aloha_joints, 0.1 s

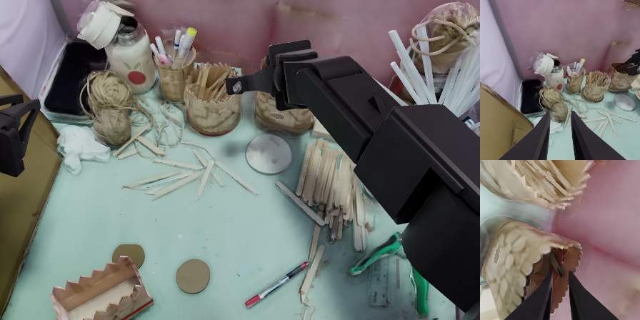R joints -65 6 77 -41 12 33 18, 675 -20 118, 65 23 -73, 68 27 69, 17. L joints 8 -12 20 117 28 -20 -62, 440 293 272, 92 -17 -35, -18 -98 0, 22. Camera 105 -44 812, 49 8 -87, 17 -99 0
[0.132, -0.205, 0.356, 2.049, 0.484, -0.356, -1.083, 0.22, -1.136, 0.105, 1.337, -0.721, 0.210, 0.584, 0.306, 0.17]

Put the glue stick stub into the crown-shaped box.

[0.132, -0.205, 0.356, 2.049, 0.484, -0.356, -1.083, 0.24, -1.109, 0.153, 1.202, -0.866, 0.074, 0.549, 0.625, 0.17]
